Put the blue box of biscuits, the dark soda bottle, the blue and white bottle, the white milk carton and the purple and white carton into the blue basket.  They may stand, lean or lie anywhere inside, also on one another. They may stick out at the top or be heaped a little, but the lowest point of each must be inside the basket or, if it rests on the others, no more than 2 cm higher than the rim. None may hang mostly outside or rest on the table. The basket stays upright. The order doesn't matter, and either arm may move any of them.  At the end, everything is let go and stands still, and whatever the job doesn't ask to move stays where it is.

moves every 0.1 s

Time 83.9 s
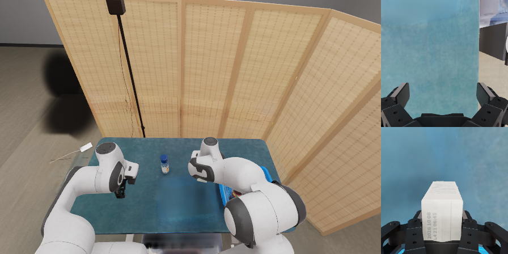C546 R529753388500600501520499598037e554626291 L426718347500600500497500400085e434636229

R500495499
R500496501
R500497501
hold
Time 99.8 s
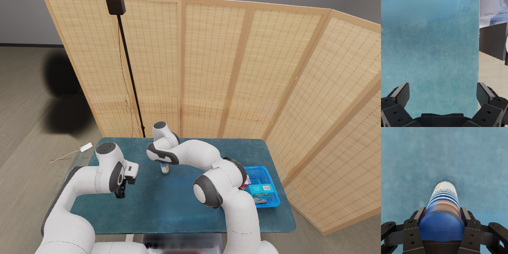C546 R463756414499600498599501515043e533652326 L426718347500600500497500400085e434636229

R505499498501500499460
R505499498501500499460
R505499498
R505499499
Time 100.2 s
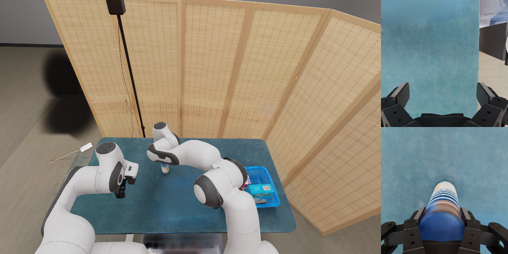C546 R463756413499600499599501516043e533651325 L426718347500600500497500400085e434636229

R504499499
R502499499
hold
hold
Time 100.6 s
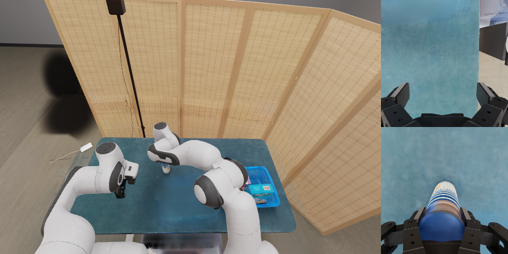C546 R465756413500600500599500516043e533651325 L426718347500600500497500400085e434636229

R498499500
R498499500
R498495500
R498490500
R498480500
R498471500
R498457499
R498448498
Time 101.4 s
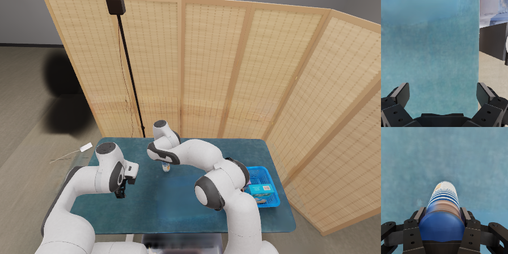C546 R465751414500600501599500515043e534649323 L426718347500600500497500400085e434636229

R497451498
R495458498
R494474497497500501490
R494487497496500501490
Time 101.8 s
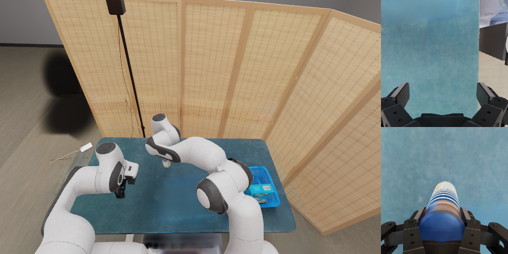C546 R466738414502600503599498515043e535645320 L426718347500600500497500400085e434636229

R493494497496500502490
R493497497496500502490
R493497498497500502490
R493497498497500502490
R493497499497500502490
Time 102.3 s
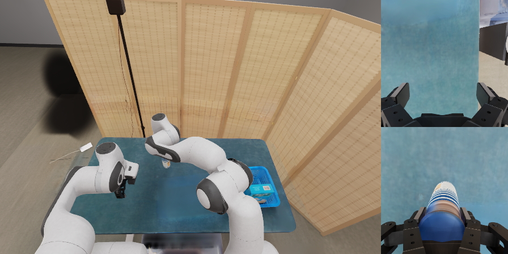C546 R465738413502600501599498515043e535645319 L426718347500600500497500400085e434636229

R494497500497500502490
R496499502
R498501503
R499502503
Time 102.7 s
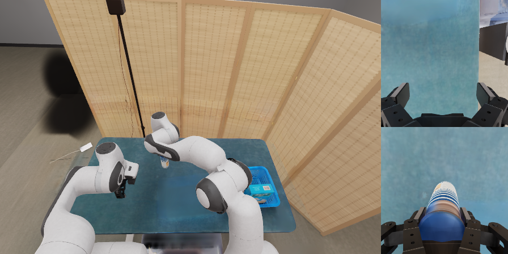C546 R464737413500600499599500515043e535646320 L426718347500600500497500400085e434636229

R500502501
hold
hold
hold
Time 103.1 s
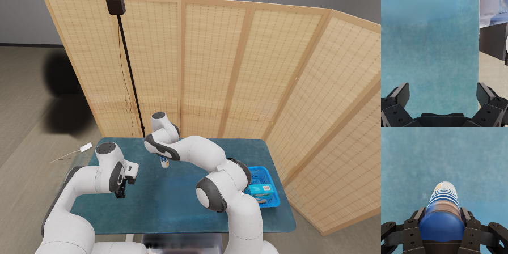C546 R464737413500600499599500515043e535646321 L426718347500600500497500400085e434636229

hold
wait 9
R516496497
R530494495
R533494494
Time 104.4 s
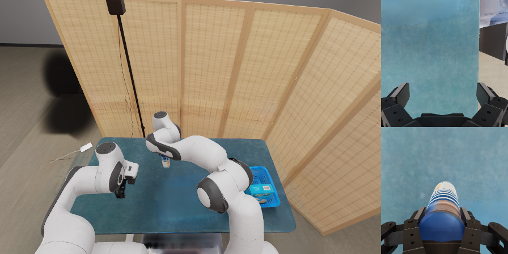C546 R467736414500600499599500515043e536645320 L426718347500600500497500400085e434636229

R540492491
R543492489
R546492487
R534495490
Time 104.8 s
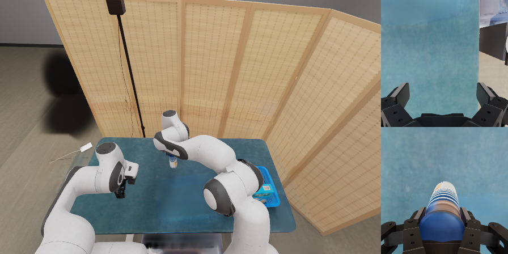C546 R480733412501600497599499515043e542640315 L426718347500600500497500400085e434636229

R535495490503500501490
R536495491504499501490
R542495491504499501490
R534496493503500501490
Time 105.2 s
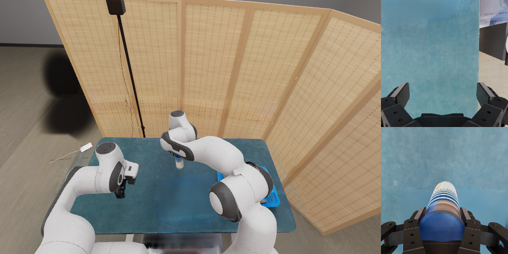C546 R491731409502600497599499516043e546635310 L426718347500600500497500400085e434636229

R536495493503500501490
R538494494503500501490
R543494493504500501490
R534496495504500502490
